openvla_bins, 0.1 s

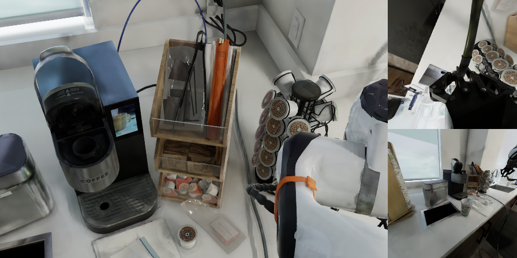R 337 89 798, 27 37 89, -77 -47 43, 26. Camera 940, 1 -65 -76

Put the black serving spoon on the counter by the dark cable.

135 133 136 126 129 131 2
